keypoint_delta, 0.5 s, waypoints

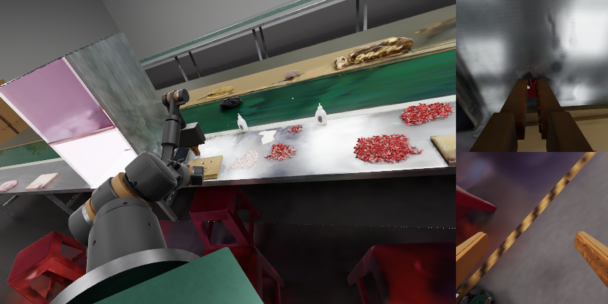R 473 870 -264, 42 88 23, 46 2 -89, 72. L -344 526 807, 0 100 0, 96 0 -27, 6. Base. Head 63 49. Camera 545, -21 56 80, 94 34 0

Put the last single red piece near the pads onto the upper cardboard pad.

R500500500500500500500500500 L500476500495500503505500500 E500500
